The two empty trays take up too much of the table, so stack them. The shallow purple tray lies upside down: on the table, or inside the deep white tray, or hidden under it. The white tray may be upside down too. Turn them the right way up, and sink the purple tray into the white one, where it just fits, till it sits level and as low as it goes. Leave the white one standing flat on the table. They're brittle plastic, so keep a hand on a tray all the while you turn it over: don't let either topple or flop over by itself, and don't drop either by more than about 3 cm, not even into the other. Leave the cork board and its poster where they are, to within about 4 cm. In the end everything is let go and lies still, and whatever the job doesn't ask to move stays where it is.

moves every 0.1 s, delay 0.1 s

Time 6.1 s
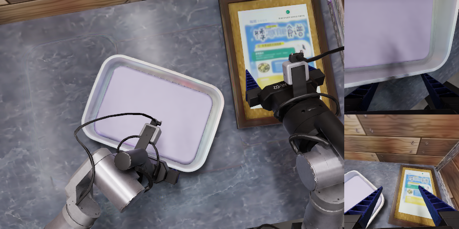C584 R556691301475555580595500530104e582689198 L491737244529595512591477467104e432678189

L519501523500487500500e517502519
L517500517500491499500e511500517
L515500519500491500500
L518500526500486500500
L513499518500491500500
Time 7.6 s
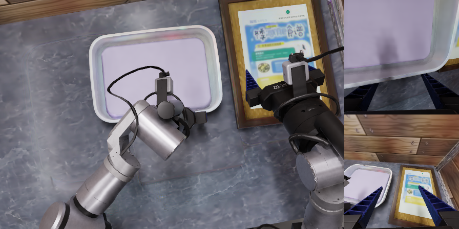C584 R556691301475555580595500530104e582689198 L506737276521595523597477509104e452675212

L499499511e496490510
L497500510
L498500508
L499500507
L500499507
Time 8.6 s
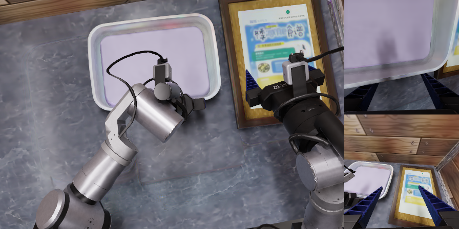C584 R556691301475555580595500530104e582689198 L505737284521595523597477509104e452669218

hold
hold
L493481495501498500460
L487463489501496499460
L481458497501493498462
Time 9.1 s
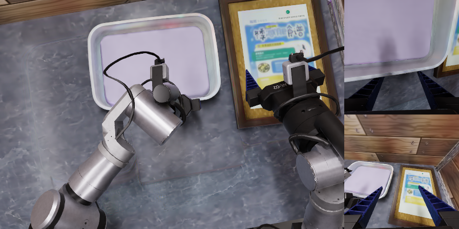C584 R556691301475555580595500530104e582689198 L502730281520595524596477512070e448668218

L477461506501490498481
L472467515502486497493
L471473520502483497500
L471483519501482497500
L473489518501483497500
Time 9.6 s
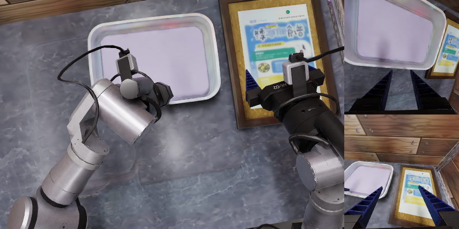C584 R556691301475555580595500530104e582689198 L488715288517594531589471537051e440664217

L474497516501482497500e490495499
L476501515501482497500e491496498
L477504514500483497500
L477503515501482497500
L476503514501482497500
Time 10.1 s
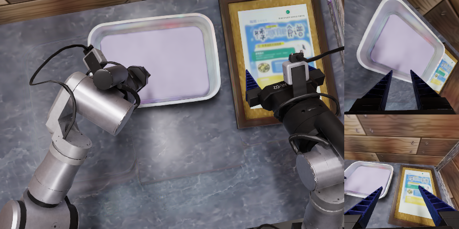C584 R556691301475555580595500530104e582689198 L477714296512592537572467561051e437663217

L477503514501483497500
L477504515501482497500
L478504514500482496500
L479503514500483496500
L478502516501482497500
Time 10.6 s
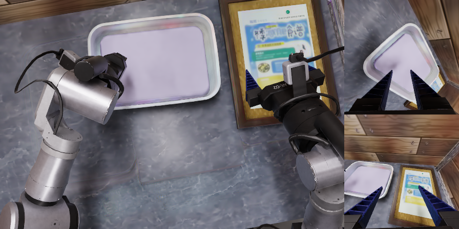C584 R556691301475555580595500530104e582689198 L464716304504591540546462580051e438663217

L481502514501484497500
L484502511501487498500
L487501509501489498500
L494501505500494498500
L494500504500495499500
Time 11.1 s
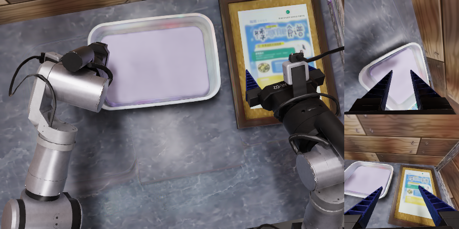C584 R556691301475555580595500530104e582689198 L455717310497591542523460589051e439662219

L494500505501495499500
L494500505501495499500
L495501504500495499500
L496501504500496499500
L496500504500496499500
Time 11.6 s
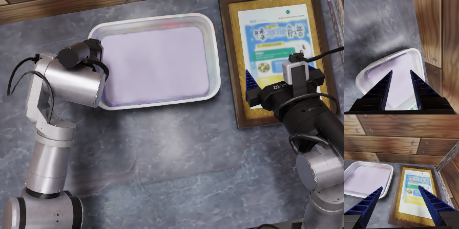C584 R556691301475555580595500530104e582689198 L452718312495591542515459590051e440661220

L496500504500495499500
L497500504501497499500
hold
hold
hold
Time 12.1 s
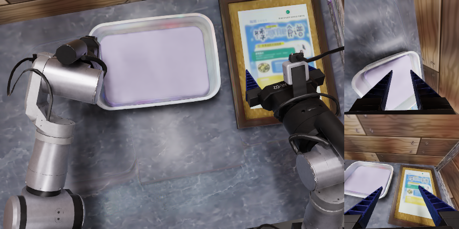C584 R556691301475555580595500530104e582689199 L450718314494590543511458590051e441661221

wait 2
R499500500e500500501
R495502502499500502500e500500503
R490504503497501505500e500499506
R485505505496501506500e500498509
R480506506495501507500e499498512
R476508506493502509500e499497514
R473510506492503510500e499496516
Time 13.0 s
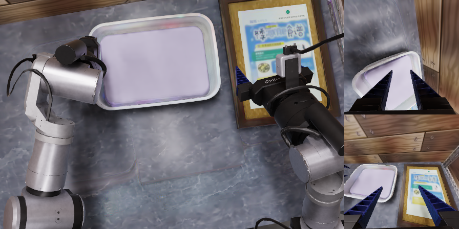C584 R549693303471557577596513526104e582689203 L450718314494590543511458590051e441661220

R472511507491503511500e499496517
R470512507490504511500e499495519
R470513507489505510500e499493521
R468514505488506510500e498492522
R471514505487507510500e498491523
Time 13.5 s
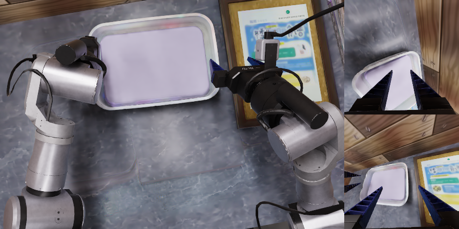C584 R534700307465564568592537512104e581686212 L450718314494590543511458590051e441661220

R472514505487508509500e497490523
R476515506487510508500e497489524
R477516505486511507500e497487524
R482516505486512506500e496486524
R485515505487513505500e496486523
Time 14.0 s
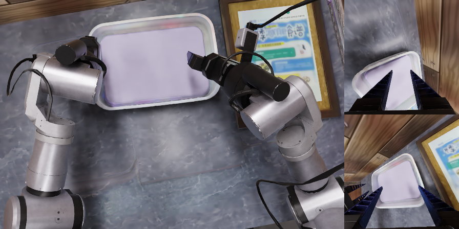C584 R521707309465574557584552483104e580680224 L450718314494590543511458590051e441661220

R490514507487515503500e496485522
R494513508488516502500e495484522
R498512508490517502500e497484519
R502511509491517502500e497484518
R504509510491517501500e496484517
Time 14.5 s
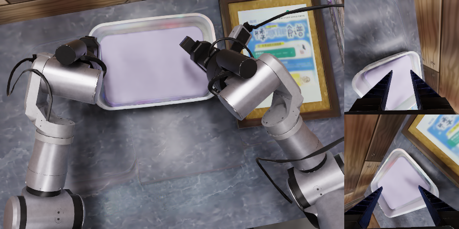C584 R517715313476585548566550444104e578671236 L450718314494590543511458590051e441661220

R507507511493517500500e496483516
R509506511494517500500e497484514
R510505511495516500500e497486512
R510502511496515500500e497487511
R510501510497514500500e498488509
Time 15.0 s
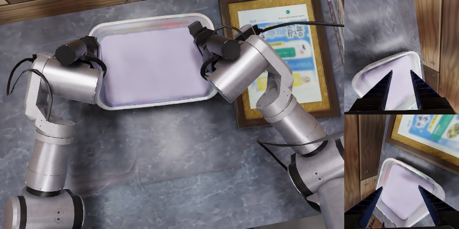C584 R521718319489590543544543421104e576664243 L450718314494590543511458590051e441661220

R510501509498512500500e499490507
R508501507499509500500e500492505
R507500505499506500500e500494504
R504499503500503500500e499496502
R502499502e499498501
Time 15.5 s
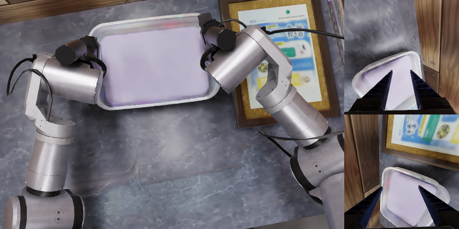C584 R525718322495591542531541414104e576660246 L450718314494590543511458590051e441661220

hold
hold
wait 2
R500503501500501500460 L500502500
R500505501500501500460 L500505500
R498506500499500499462 L500507500
